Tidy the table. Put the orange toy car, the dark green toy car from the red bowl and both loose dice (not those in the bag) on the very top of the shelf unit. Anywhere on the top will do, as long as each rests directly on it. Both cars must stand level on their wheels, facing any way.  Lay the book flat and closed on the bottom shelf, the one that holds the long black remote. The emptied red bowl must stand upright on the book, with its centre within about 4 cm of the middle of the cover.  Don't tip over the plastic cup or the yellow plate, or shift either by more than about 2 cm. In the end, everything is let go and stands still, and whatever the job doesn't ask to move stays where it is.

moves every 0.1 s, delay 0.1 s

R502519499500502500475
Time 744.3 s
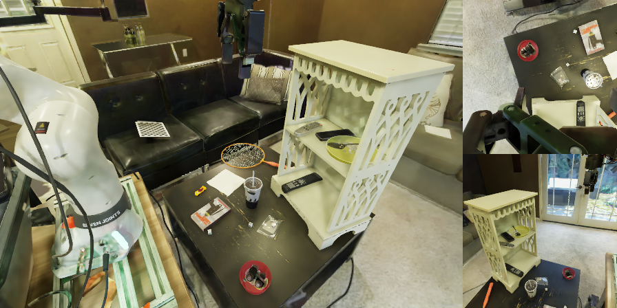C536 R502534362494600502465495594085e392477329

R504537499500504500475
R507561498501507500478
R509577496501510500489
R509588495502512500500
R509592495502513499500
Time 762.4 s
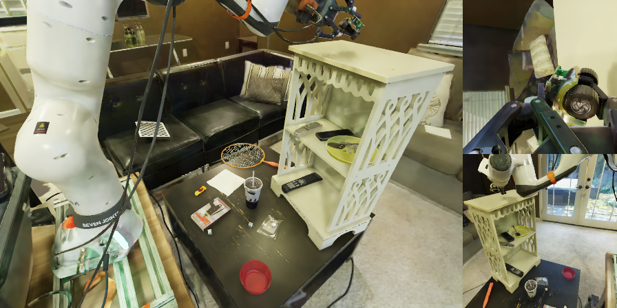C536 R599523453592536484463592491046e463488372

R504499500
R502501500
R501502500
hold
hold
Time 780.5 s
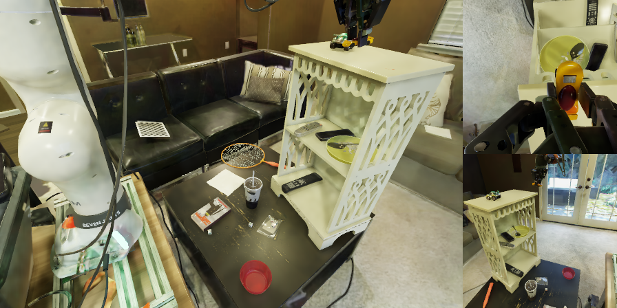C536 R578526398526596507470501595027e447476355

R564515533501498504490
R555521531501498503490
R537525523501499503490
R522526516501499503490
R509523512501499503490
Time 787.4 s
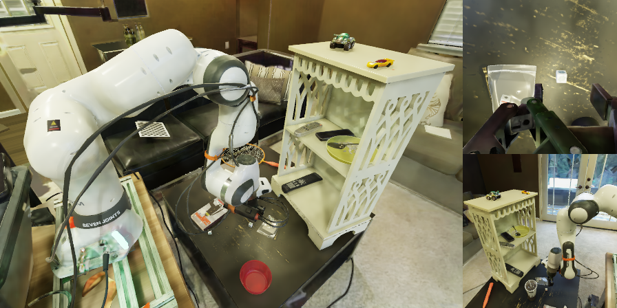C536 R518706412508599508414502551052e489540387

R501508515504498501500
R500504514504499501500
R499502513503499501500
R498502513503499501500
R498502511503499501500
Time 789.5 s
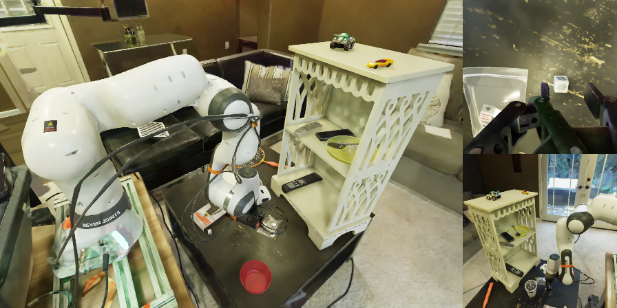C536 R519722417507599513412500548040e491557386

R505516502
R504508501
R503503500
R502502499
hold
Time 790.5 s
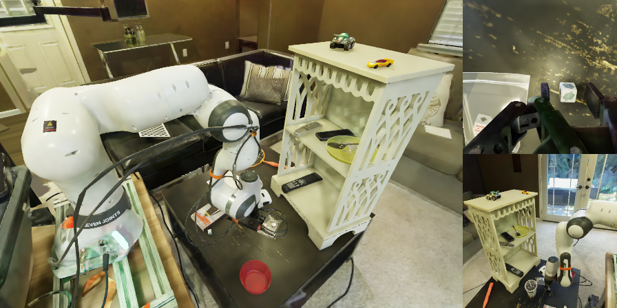C536 R521726418507599512412500548040e490562385

hold
hold
R499500500500500500460
R499499500500500500460
R500499500500500500463
R500499500500500500474
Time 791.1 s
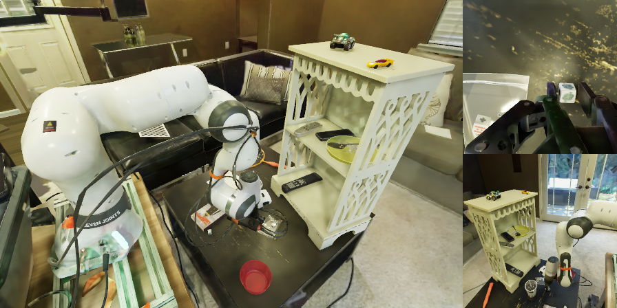C536 R520726418506599512412500548021e490562385

R500499500500500500483
R500499500500500500484
R499483499500500500484
R498468498
R498442496499501499490
R498419494499502499490
R499401493498503498490
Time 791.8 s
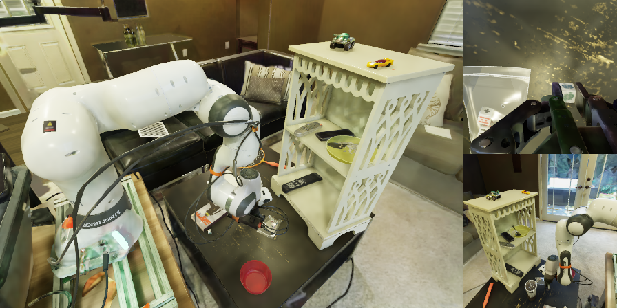C536 R521720418507599512412500548016e490556385

R498391490496505497490
R499387487495506497490
R499387486494507497490
R500389485493509497490
R502390485493510497490
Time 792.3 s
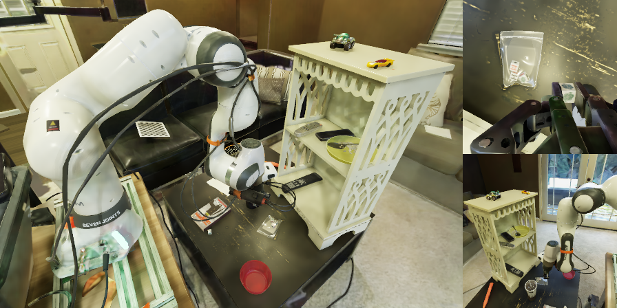C536 R525687418511599510414505550016e485525385

R504391486494511497490
R504392487495512497490
R505393488496513497490
R506394488496514497490
R506396489497515497490
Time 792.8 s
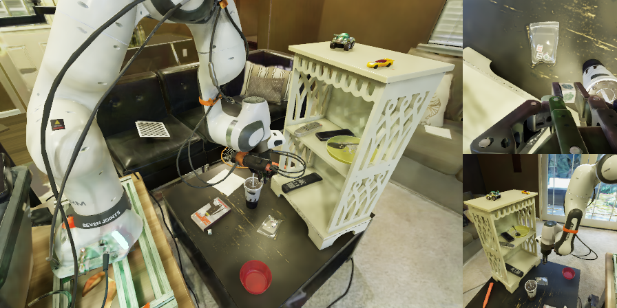C536 R531651416516599503420511558016e469496378

R506397490497515497490
R506398491498516498490
R507399492500516498490
R509400493501517498490
R513400494501517498490
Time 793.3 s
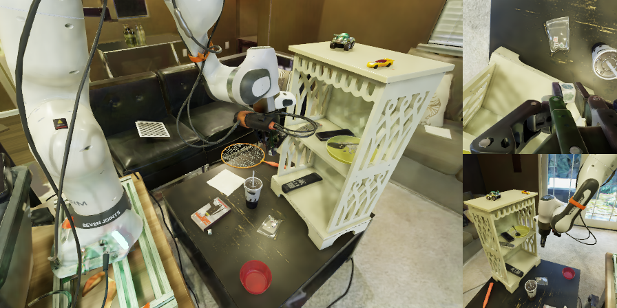C536 R536615414517598497429515569016e450479365

R516401495502516499490
R519402497502516499490
R522404498503515500490
R524405498504515500490
R528407499505514500490
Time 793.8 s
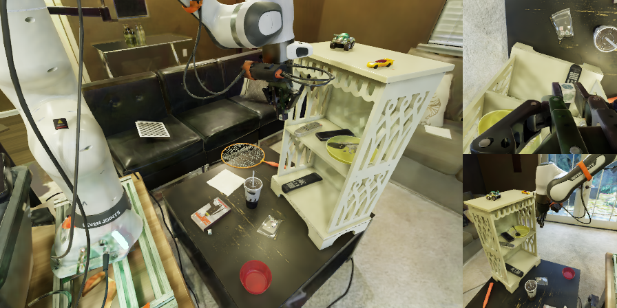C536 R542576413517599497442513580016e437472354

R531408499505514501490
R537410500504513501490
R543412501504512501490
R552419504504510502490
R560426508504509502490
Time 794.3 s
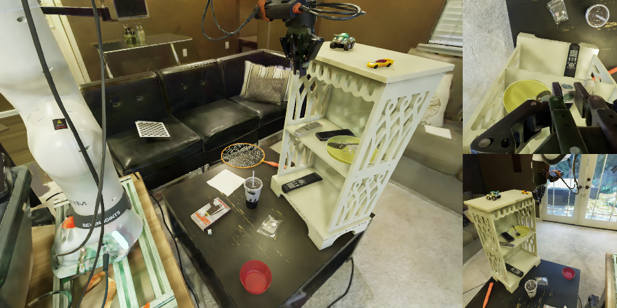C536 R550545412515599501451506587016e436473353

R571445514503508502490
R580461519502507502490
R583484524501505502490
R585499527500504501490
R577512525499504499490
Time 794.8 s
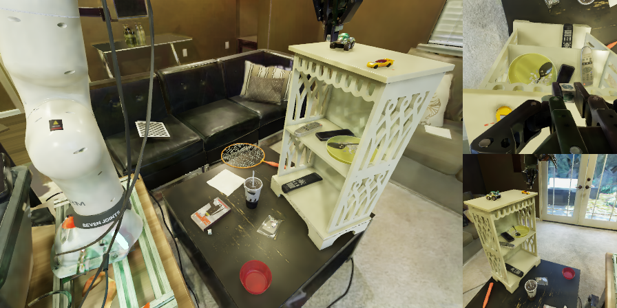C536 R569528417511599507456499590016e453480362

R569515523499503497490
R550512516499502496490
R531516509499502497490
R519517503499502497490
R512517500499503497490
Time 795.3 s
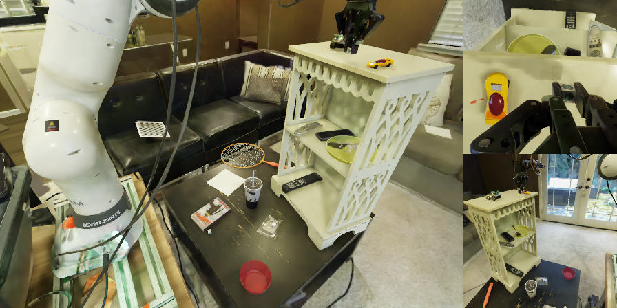C536 R586537424509599506457498590016e472495372

R511509499500503496490
R509505498500503496490
R507501498500503497490
R506498498500502497490
R506497498500502497490
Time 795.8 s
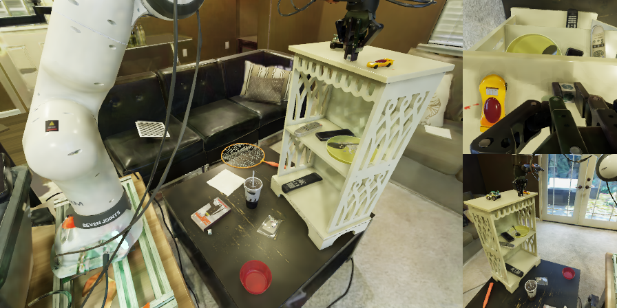C536 R587541424510599506457499590016e473496373

R506497498500503497490
R505498497499503497490
R503499497499502498490
R501499497
R499499498
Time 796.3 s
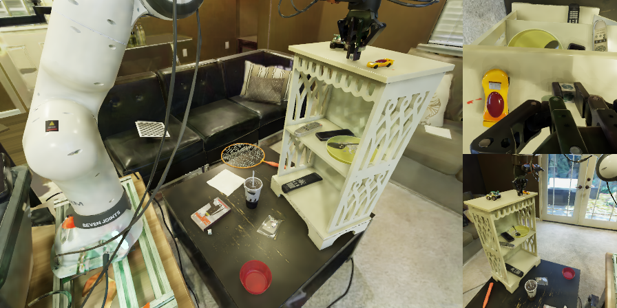C536 R589541424512599507458499591016e473496372

hold
hold
hold
hold
hold
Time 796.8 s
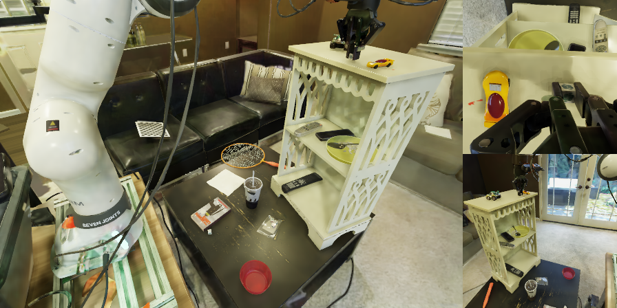C536 R588540424512599506459500591016e472496372

hold
hold
hold
hold
R501500501500500500524
R501500501500500500524
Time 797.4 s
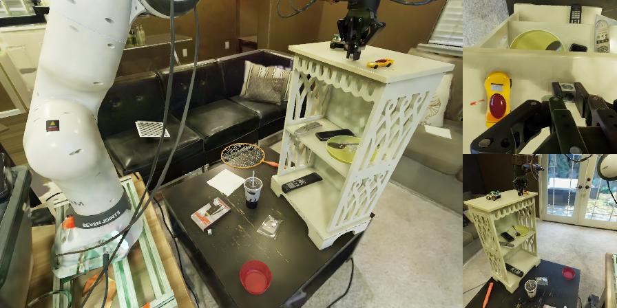C536 R589541423512599505459500591016e472495372

R501500501500500500524
R501500501500500500515
R499485500500500500506
R498471499
R483458493
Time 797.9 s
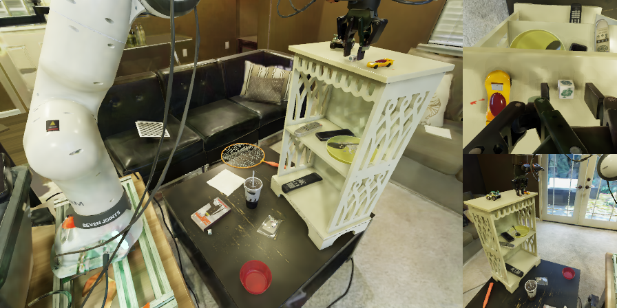C536 R589539424513599506459500591040e471495372

R469451487
R449465478497501501500
R449480479497501502500
R430496473494501503500
R422519471490502502500
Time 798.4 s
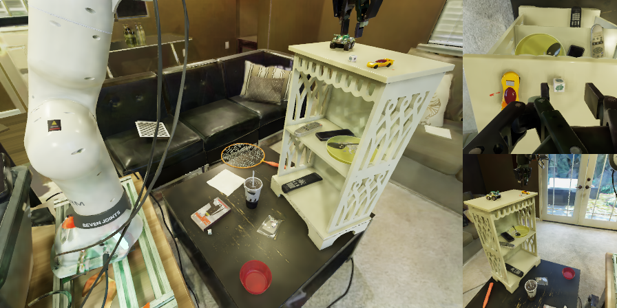C536 R579525419515599503460503591040e463487369

R414537468486503501500
R414558472483503500500
R417575475482502500500
R425586480480500499500
R433588483479498498500
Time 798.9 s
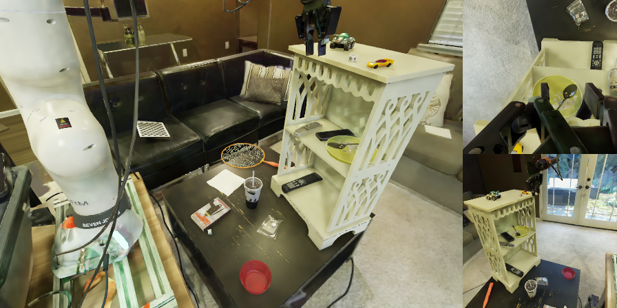C536 R552542410514597479464525590040e443475360

R439586486478495497500
R444583488477492496500
R448581490477488496500
R452579492477484497500
R455579494480479499500
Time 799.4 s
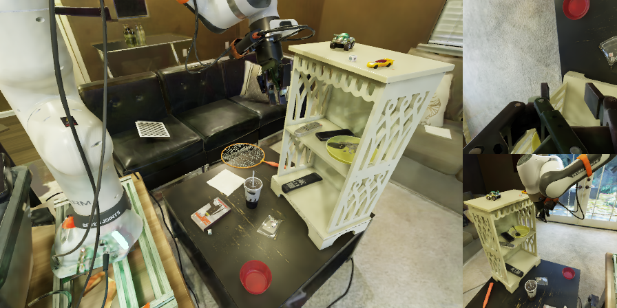C536 R533572407521587454457550575040e437473359

R458581496483475501500
R460583497489471504500
R461583497493470507500
R461583498497469510500
R461582499500470512500
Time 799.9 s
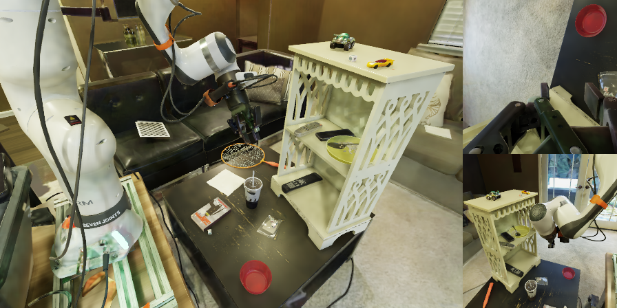C536 R516604406536579450434560546040e438475365

R460582500503471515500
R461582501505471517500
R463583500507474518500
R465585499508477519500
R466587499509480519500
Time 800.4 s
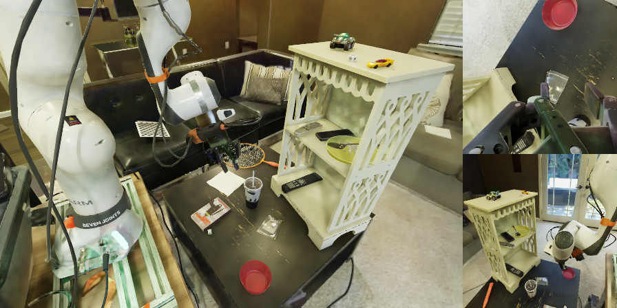C536 R498635407537588469412543518040e446480372

R466590501509483519500
R466592502509485518500
R469594505509487518500
R473598507509489517500
R475602509508490516500
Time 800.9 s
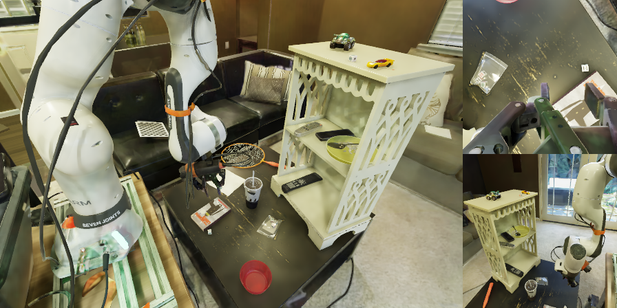C536 R480664405520597487402520499040e463496384

R482602511508492515500
R486601515509494515500
R495588516509496512500
R502576516508498509500
R506560516506500506500
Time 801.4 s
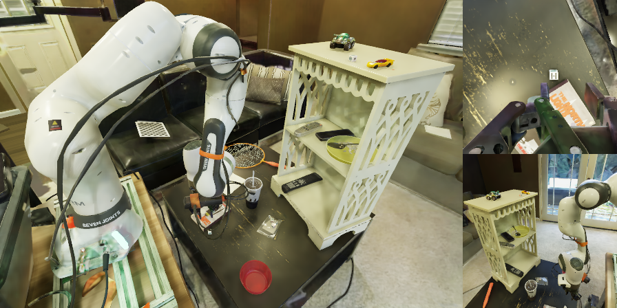C536 R471695403504600495401503487040e484525388

R508547517505500503500
R509530517504499501500
R509518517503499500500
R510510515
R511506512
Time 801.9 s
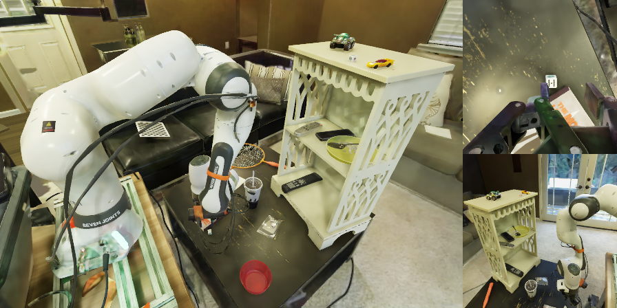C536 R470708404499600498401499487040e490540386

R510505510
R510505509
R507505508
R504504505
R501503502
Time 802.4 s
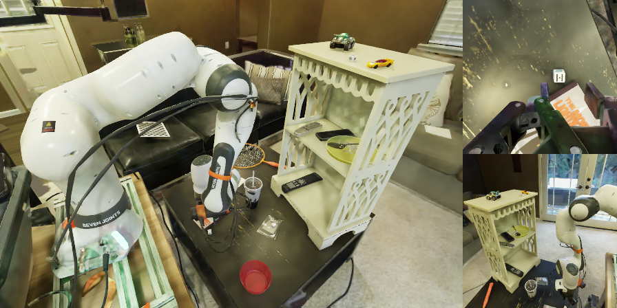C536 R473708407500600499401500486040e490541386

hold
hold
hold
hold
hold
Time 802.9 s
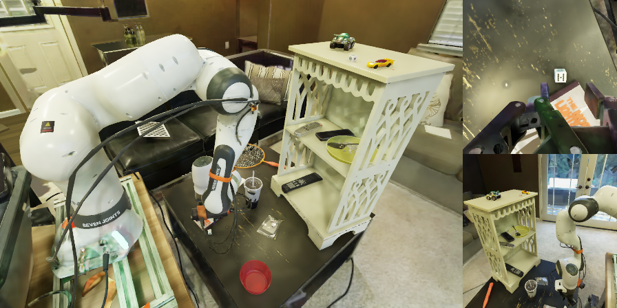C536 R473709407500600500401500487040e491542385

hold
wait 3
R501514499500498500500
R502529499500497500500
R503541499500497500500
R503550498
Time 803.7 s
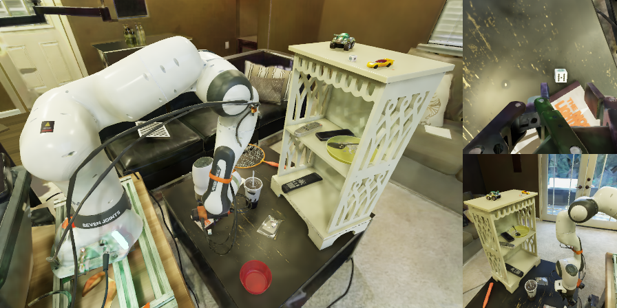C536 R473712408499600500401499485040e491545385

R502548497
R502543498
R503531499
R505519501
R505511502
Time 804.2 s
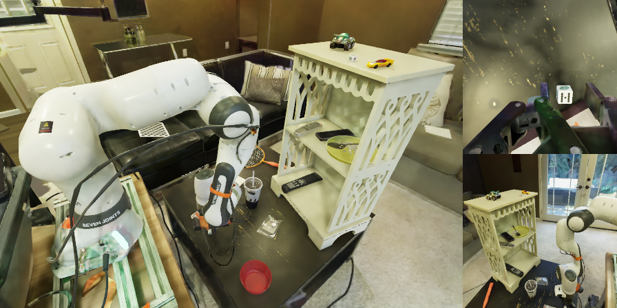C536 R472725407498600500401498484040e492557384

R505506502
R504504501
R503504500
R502504500
R501504499
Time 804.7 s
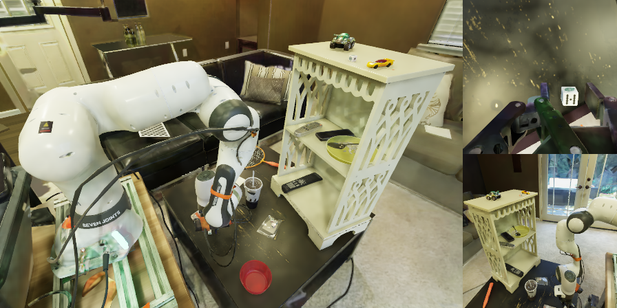C536 R473726407499600500401499484040e492559383

R501503499
hold
hold
hold
hold
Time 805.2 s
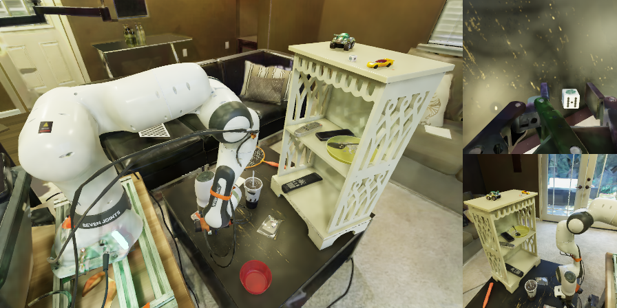C536 R474727407499600500401499484040e492560383

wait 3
R500499500500499500460
R500499500500499500460
R500499500500499500463
R500498500500499500474
R500498500500499500483
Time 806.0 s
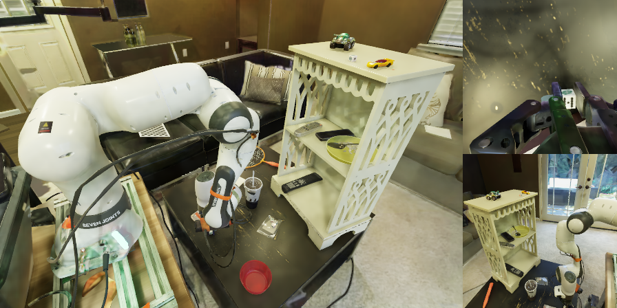C536 R474727407499600500401499484016e492559383

R500498500500500500484
R500483500500500500484
R500468500
R501441500500502497490
R503419499500503494490
R509402498499507490490
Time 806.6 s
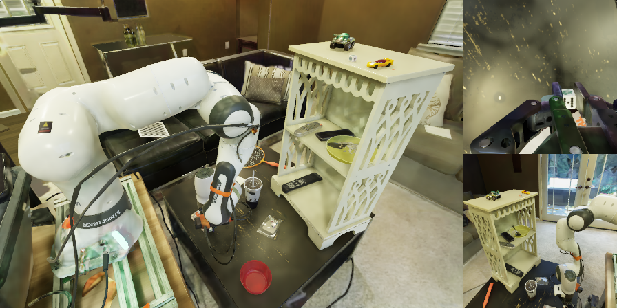C536 R474718409500600501401501483016e491550383

R514393495498509487490
R521391495497511484490
R526391495497513482490
R531394496497515481490
R533396497497516480490
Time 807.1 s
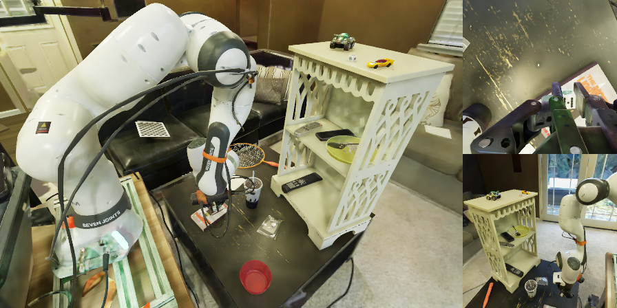C536 R483685412517599500402516493016e484518379

R535398499497517479490
R535399500497518479490
R535400500496518478490
R535400500496519478490
R534401500496521479490
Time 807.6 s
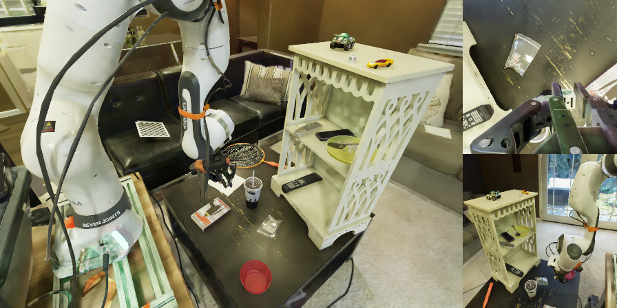C536 R498655415537592492408538511016e467493375

R534402500497524481490
R533403500498526483490
R533405501499527484490
R532407502501529487490
R533409506502530489490
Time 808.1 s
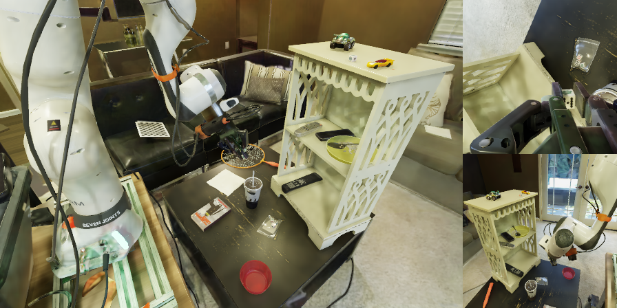C536 R514618416554580473430560538016e444477367

R534411509505530495490
R535414512508530499490
R535416513512527504490
R537417513515525507490
R539418512517521510490
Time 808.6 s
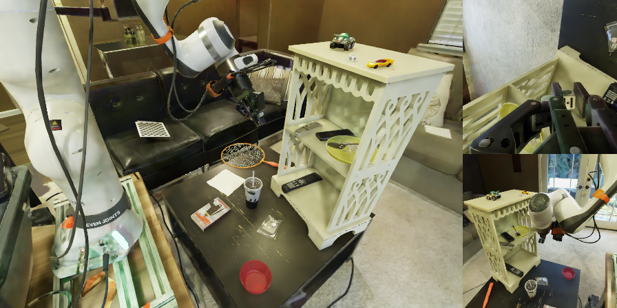C536 R526588419546580462450559563016e436473361

R540418512519518511490
R540418514520513513490
R539418516521509514490
R540419518520505513490
R542419519520502513490
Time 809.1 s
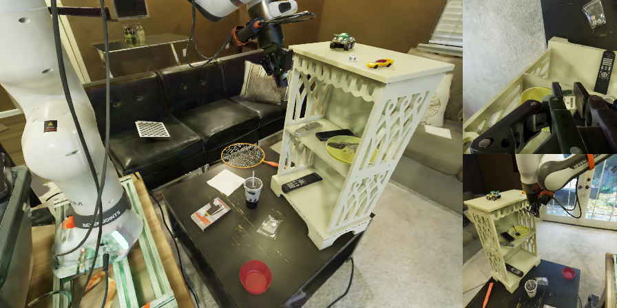C536 R541557422530592475459536584016e436473358

R547425522519499512490
R552431525518497512490
R561449530516496511490
R568465535515495510490
R572487539513496508490
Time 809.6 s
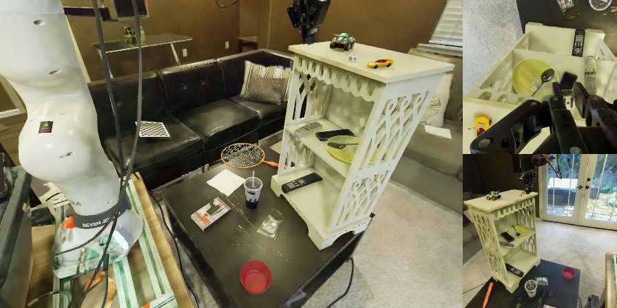C536 R557529425519598495455513588016e446477361

R574502541511496507490
R565517537508497506490
R556523534506498504490
R541521528506499501490
R524521522505499500490
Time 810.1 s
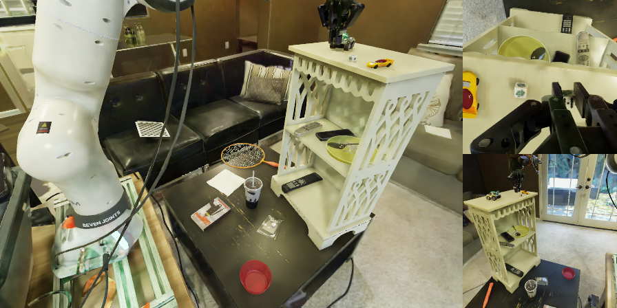C536 R579533433512599503452503588016e469492371

R510520517504499500490
R504517514503499500490
R502511512503499499490
R501507511503499499490
R500503510503499499490
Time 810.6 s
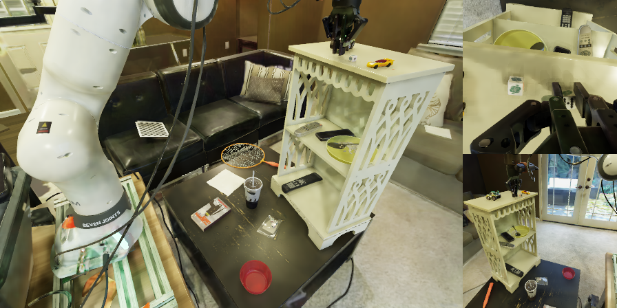C536 R583540436512599504452502588016e474498373

R500501509503499500490
R499500508503499500490
R500500508503500500490
R500500506
R500501504
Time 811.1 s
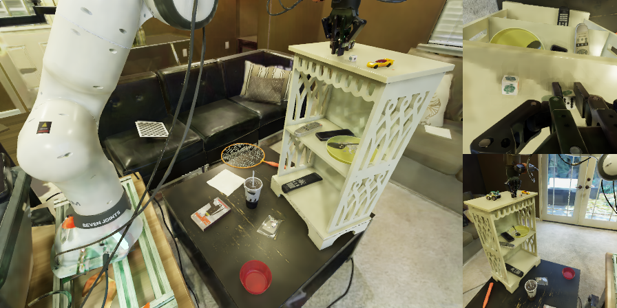C536 R583540438512599506452500588016e474498373

R500501501
hold
hold
hold
hold
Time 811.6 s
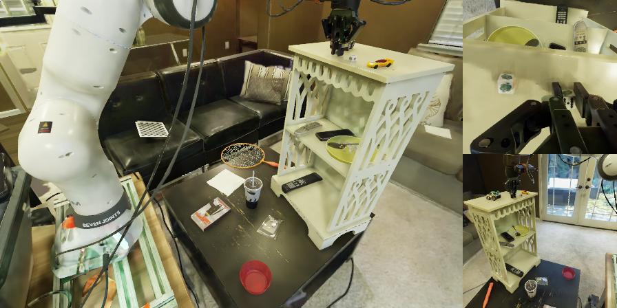C536 R583541438512599507452500588016e474498374

hold
hold
hold
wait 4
R500500500500500500524
R501500500500500500524
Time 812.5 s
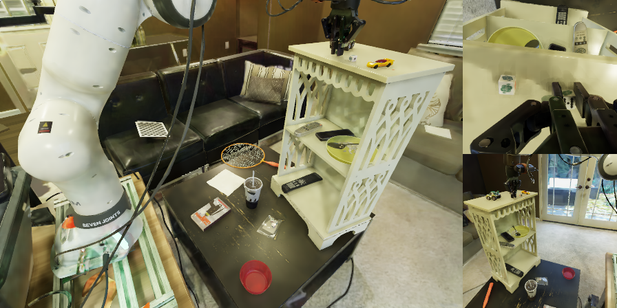C536 R583541438512599506452500588016e474498374

R501500500500500500524
R501499500500500500515
R499486500500500500505
R498472499
R485459494
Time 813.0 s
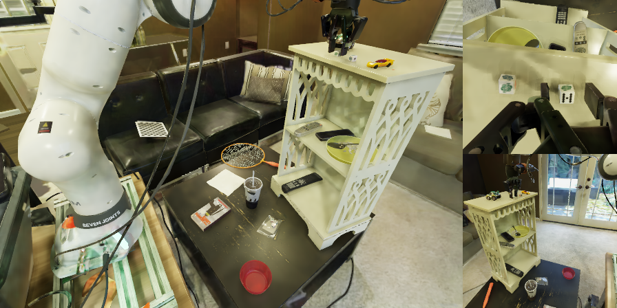C536 R583540438512599507452500588040e473497373

R473451488
R457463482
R455478481
R437494473499499502500
R429514468
